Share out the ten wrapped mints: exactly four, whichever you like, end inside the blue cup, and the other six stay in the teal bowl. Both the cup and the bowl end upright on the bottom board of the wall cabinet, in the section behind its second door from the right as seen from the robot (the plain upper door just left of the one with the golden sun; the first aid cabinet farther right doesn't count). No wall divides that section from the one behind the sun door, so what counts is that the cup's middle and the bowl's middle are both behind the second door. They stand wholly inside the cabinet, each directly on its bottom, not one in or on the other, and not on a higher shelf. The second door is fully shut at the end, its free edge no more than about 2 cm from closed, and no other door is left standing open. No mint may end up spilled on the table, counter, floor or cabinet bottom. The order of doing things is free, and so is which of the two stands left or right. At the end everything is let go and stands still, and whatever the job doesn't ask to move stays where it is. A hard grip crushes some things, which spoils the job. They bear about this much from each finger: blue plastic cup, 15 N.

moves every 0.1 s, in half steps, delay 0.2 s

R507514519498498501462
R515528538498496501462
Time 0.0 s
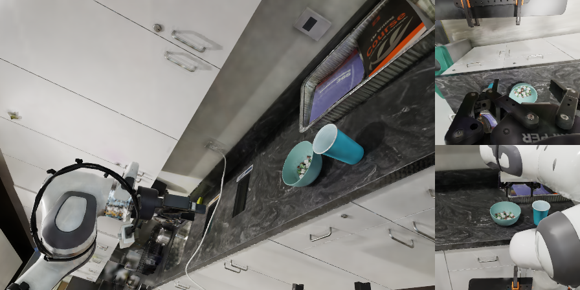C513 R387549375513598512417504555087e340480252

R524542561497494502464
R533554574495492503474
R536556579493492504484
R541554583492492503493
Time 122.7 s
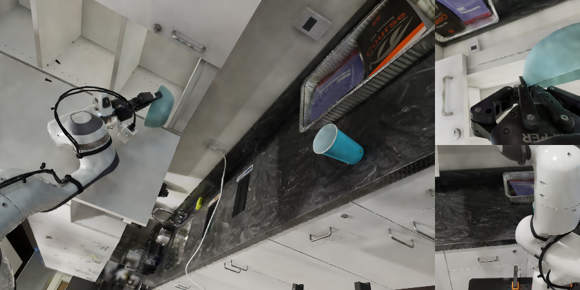C513 R409490475547560565427484567006e361461317

R533482600506500513494
R527490611505500511494
R521496593504500510494
R526502597504502510494
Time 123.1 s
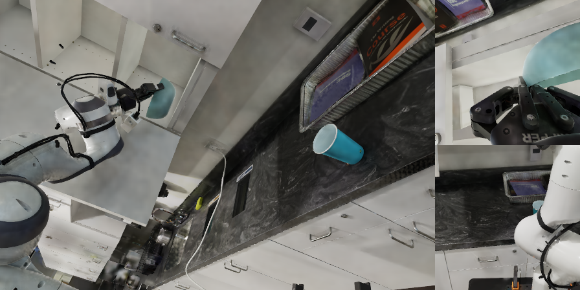C513 R413487485546559566427482566006e380464325

R531504601504504507494
R532502603503504505494
R528504589503504505494
R526514583
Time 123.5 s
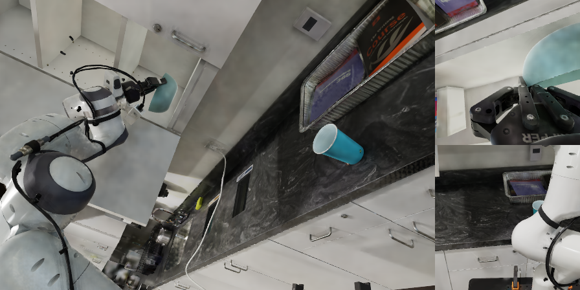C513 R415487498543560567427479565006e390472338

R527518573
R526520564
R524520556
R524518549
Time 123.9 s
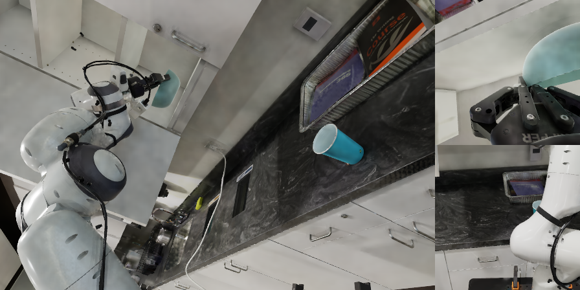C513 R417488508542560568428477566006e392480348

R521512537
R518514529
R516518521
R516524518
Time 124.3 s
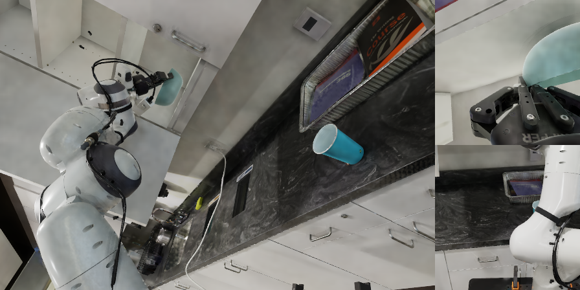C513 R418490513541561568428476565006e392484353

R515526516
R515526516
R512522516
R511516514
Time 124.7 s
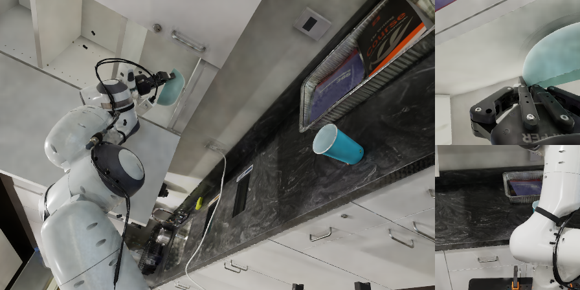C513 R418492513541561567428477565006e392486355

R509512514
R509510514
R509510514
R510510512
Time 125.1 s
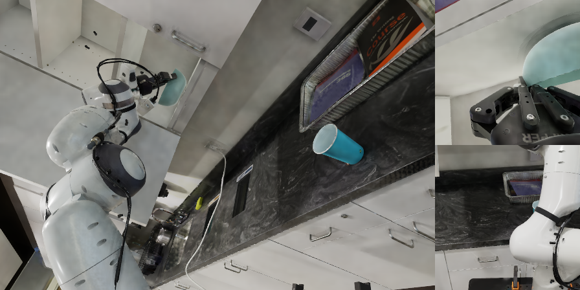C513 R419493514541562567428477566006e393486355

R509508514
R506504510
R503500508
R503500505
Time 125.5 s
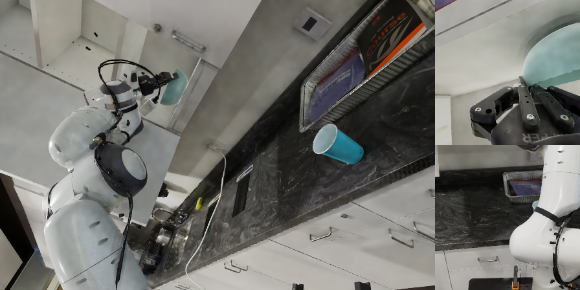C513 R419494514543561567428478566006e392487356

hold
hold
hold
hold
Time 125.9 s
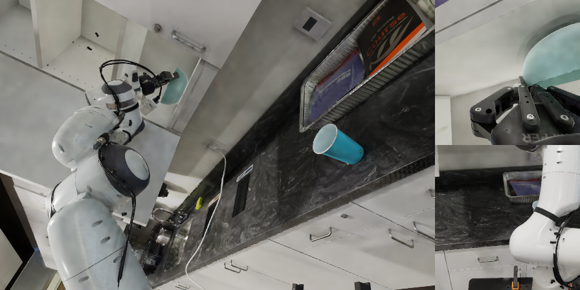C513 R420494515543560567429477566006e392488357

hold
R497500499499498498534
R497500499500498500534
R499500498499500498533
R499502498499500498523
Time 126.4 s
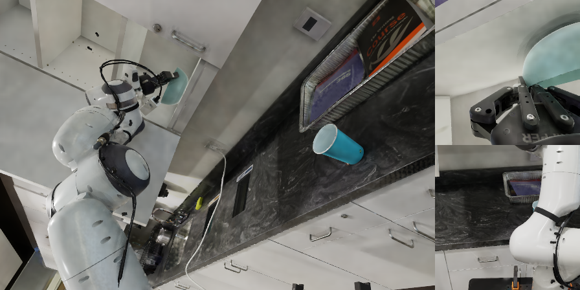C513 R420494516543560567429477566011e392488357

R501502497499500498514
R501502497499500498506
hold
hold
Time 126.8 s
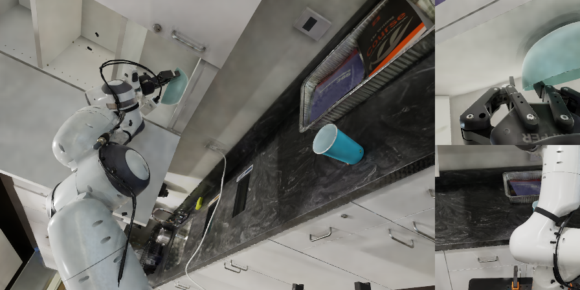C513 R420494516543560567429477566039e392488357

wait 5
R489486483
R482472468
R471460447
R466454427496498500500
R463468408488496500500
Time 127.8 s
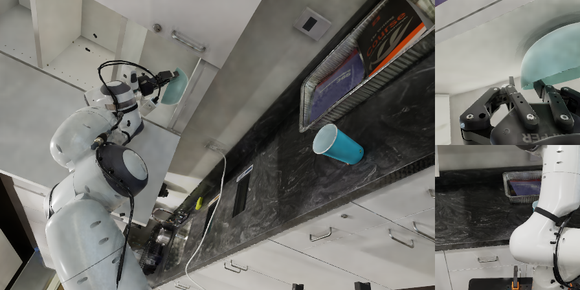C513 R418492515544559568428478566040e392486355

R463482393482492497500
R465498385476490492500
R466508382472488489500
R466512379469488489500
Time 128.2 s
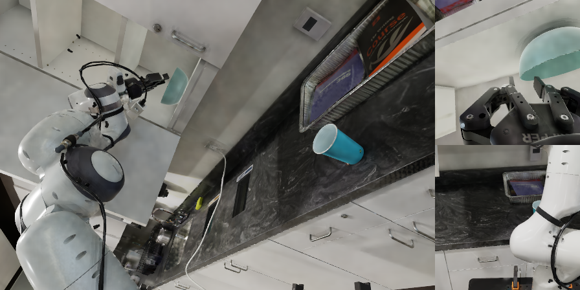C513 R414486507543560567427480565040e391479347

R466514379469486489500
R472512404475490490500
R474514403475490487500
R473518401473488487500
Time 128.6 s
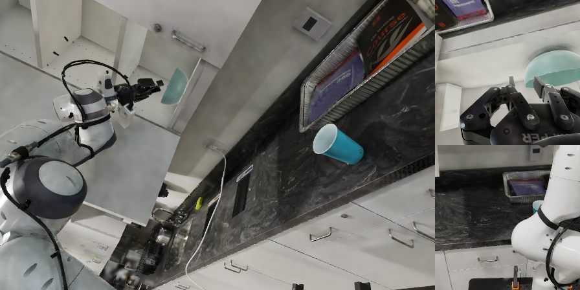C513 R410486491541567562421492561040e385469333

R470518393470486486500
R478510417478490488500
R484522418476488484500
R486540419470484483500
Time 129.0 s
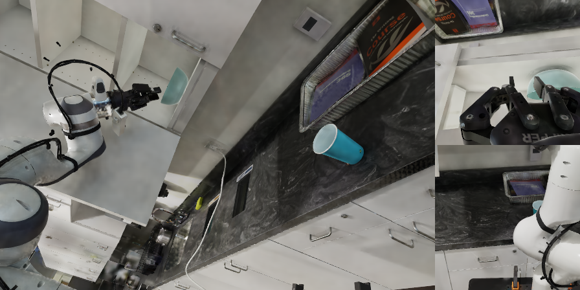C513 R407488478541573555418503557040e376463324

R491542430472484485500
R502552435470484483540
R506562439467482481540
R504558450470482486540
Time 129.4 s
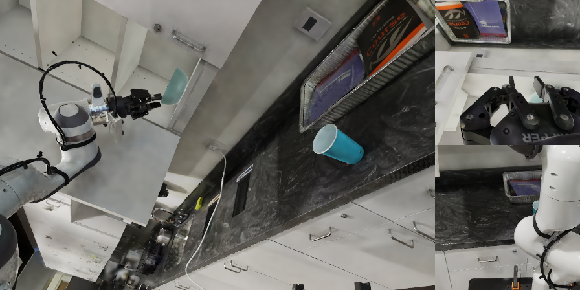C513 R406493468542577548415515550041e365461318

R504566455468482487536
R506572456464480487527
R500564462468482490518
R503566463465480486509
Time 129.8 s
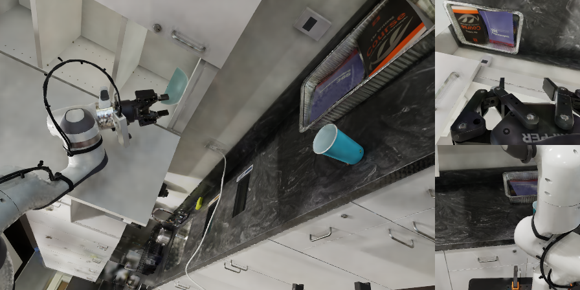C513 R409502461546579540413529541074e361461316

R507570462462478484500
R504558469467480485500
R503566472465480486500
R503572472463478486500
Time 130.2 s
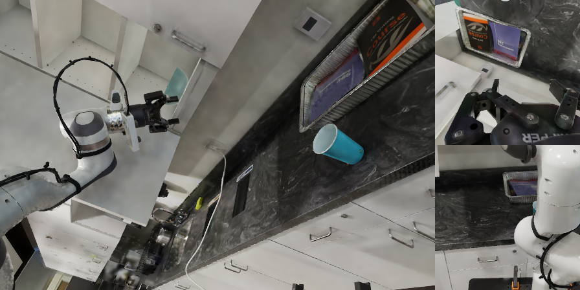C513 R412513455548582531413540528088e361461316

R499562479468480490500
R499568479466478491500
R501572478462476489500
R497560483468478490500
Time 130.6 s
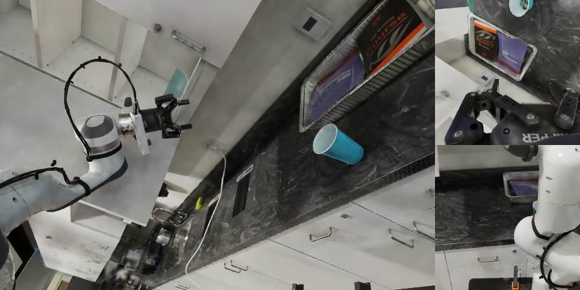C513 R416523450553582522415551515088e363461317

R497566483466478491500
R498570482463476490500
R496560486469480491500
R497566488466478491500
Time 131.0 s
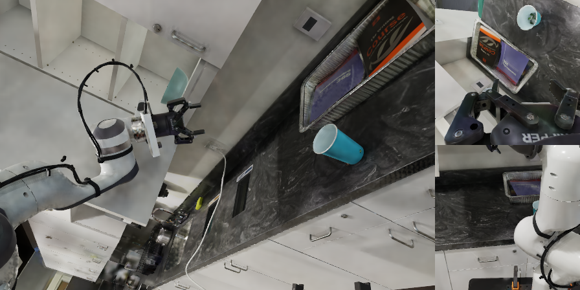C513 R419533445557581513418558499088e367461319

R499572484463478490500
R497560488469480491500
R498566489467480493500
R501570487465478489500
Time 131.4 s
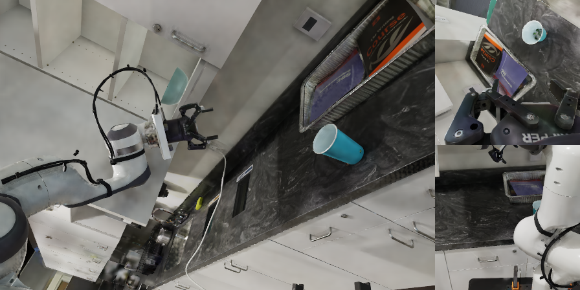C513 R422543441562579505423561483088e372462321

R499560491469480491500
R499568491468480490500
R504572488465478489500
R502560492469482491500
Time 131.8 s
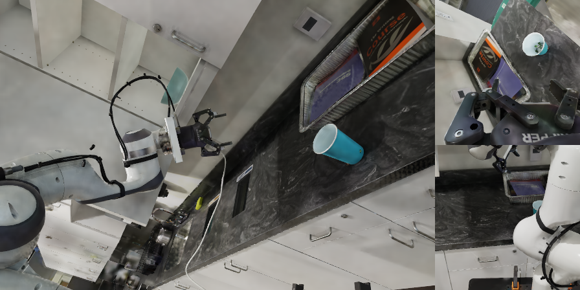C513 R424554437566575498429562467088e378464325

R502566492466480491500
R505570492465480489500
R502560496470482490500
R501568494468482490500
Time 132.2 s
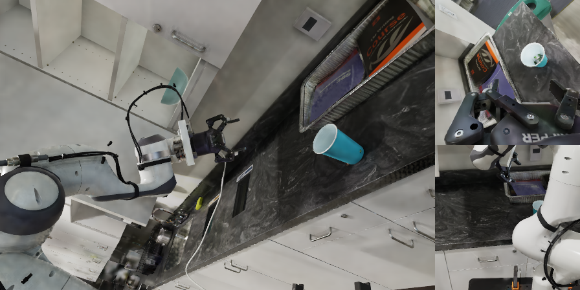C513 R427564433571569492436560451088e384467330

R503572493465480489500
R501560497469482489500
R502566496468480490500
R505572497464480487500
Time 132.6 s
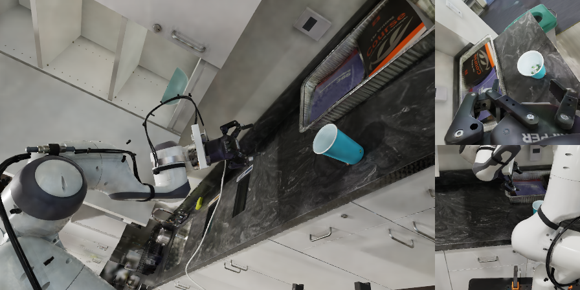C513 R430575430577563488445555437088e389471335

R502560499469482489500
R502568499466482488500
R503572498465480486500
R501560502469484489500
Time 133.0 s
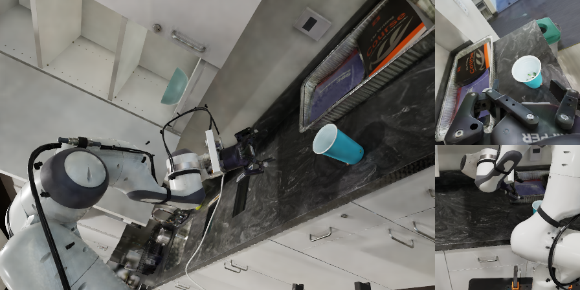C513 R432584427581557485453548426088e393475341

R501568502469482489500
R503572501465482486500
R500560504469484489500
R500568504468482487500
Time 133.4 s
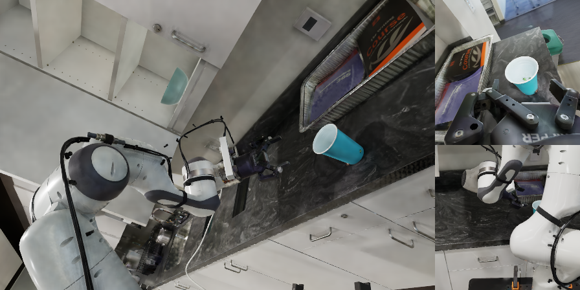C513 R435596424586548484464537415088e396482349

R502574506465482486500
R499562510471484488500
R499566510469484489500
R500562514472486489500
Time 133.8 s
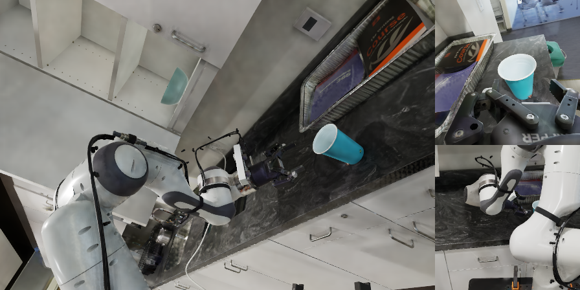C513 R437606421591539485474525407088e397489355

R500558514472486489500
R496546517479490492500
R495540518481492493500
R493534519484492494500
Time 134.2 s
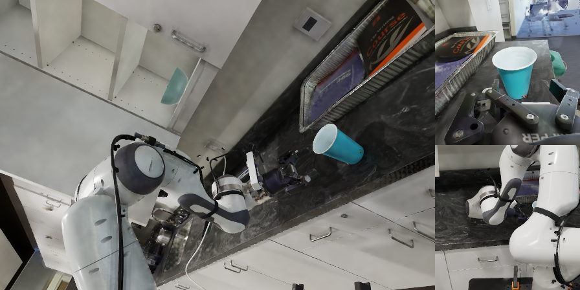C513 R439615419594532487482513403088e398496361

R493530519487494494500
R491526520488494496500
R490524518490494495500
R490522518490494495500
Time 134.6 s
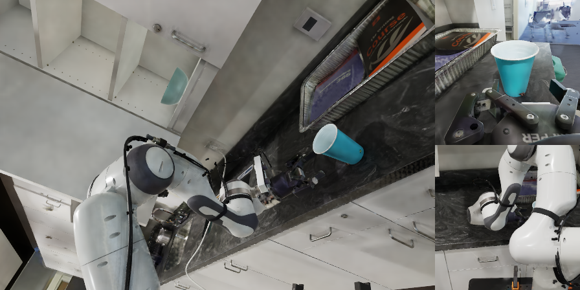C513 R440620418595528488486506401088e398501364

R490522518490496495500
R490522518491496496500
R488516519493496497500
R487512520
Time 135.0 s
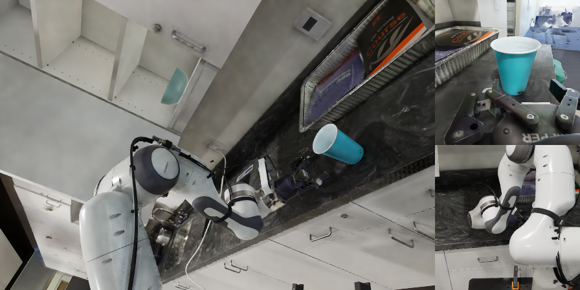C513 R441623417596526489488502401088e398503366

R487506520
R485504521
R485504521
R485504521
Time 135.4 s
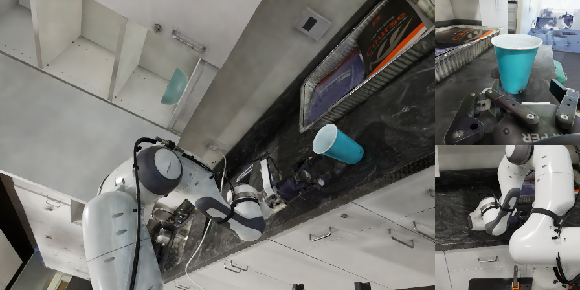C513 R441624417596525490489501401088e398505366

R487504517
R490504511
R493504504
hold
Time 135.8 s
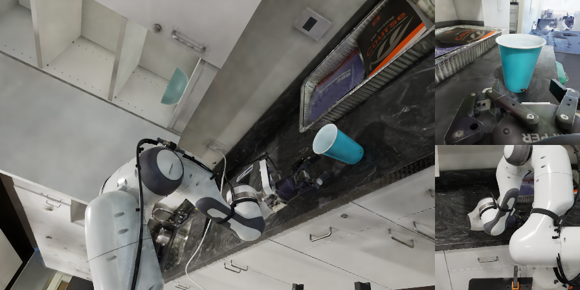C513 R440624420597524490490500400088e397506367

hold
hold
hold
hold
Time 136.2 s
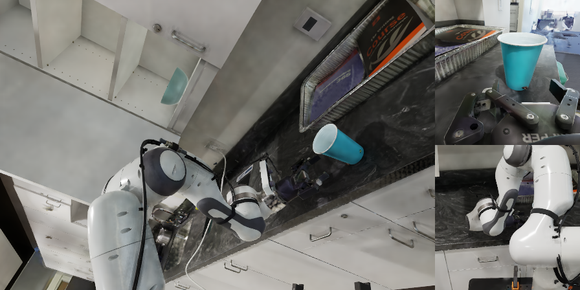C513 R439625420597524490490500401088e397507368

hold
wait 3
R519506497
R540512496
R563520495
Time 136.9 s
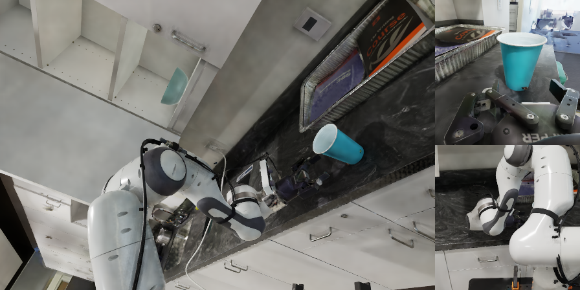C513 R440625420596524490489500401088e397507368

R575528495
R561530499
R553526502
R542520507
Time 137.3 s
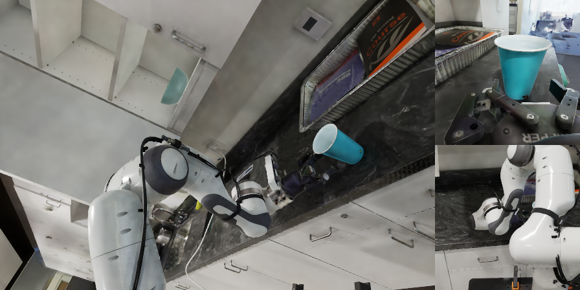C513 R448626419597523489489500401088e400507367

R538516507
R529516508
R526514507
R523514507
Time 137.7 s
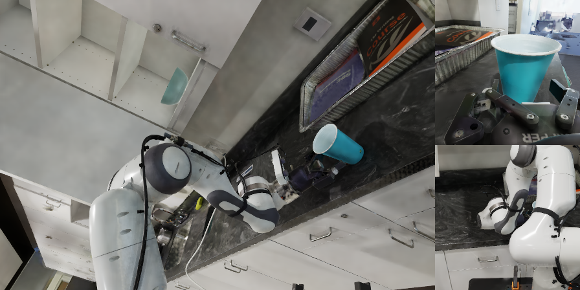C513 R454627418597523489489500401088e402508366

R523514507
R523514507
R526514507
R526514507
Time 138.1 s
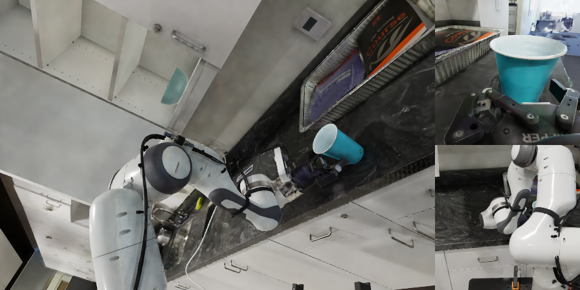C513 R457627417597523489489500401088e403508365

R519512507
R513512509
R508512509
R505512508
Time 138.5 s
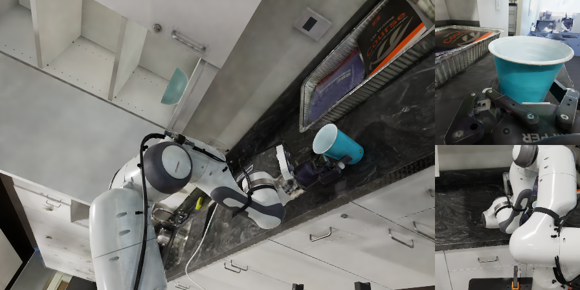C513 R460627417597523489489500401088e404508365

R505512508
R505512508
R504510507
R502506506
R499502506
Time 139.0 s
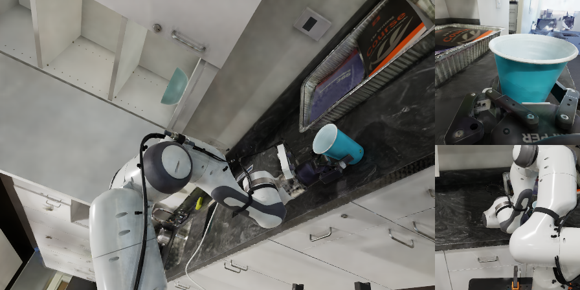C513 R460628418596524489489500401088e404508365

R498500504
R497500502
hold
hold
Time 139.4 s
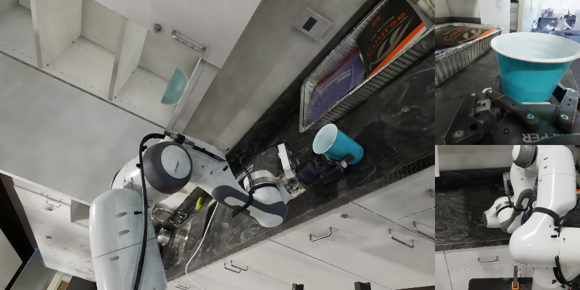C513 R461629418596525490490500401088e404508365

hold
hold
R502498499500502500493
R500500500500502500493
R499500498500502500494
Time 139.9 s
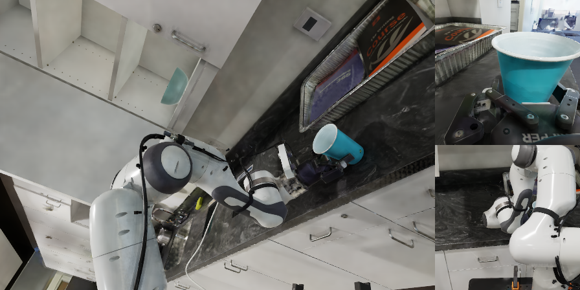C513 R460629418596524490490500400087e404509365

hold
hold
hold
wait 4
R499484498
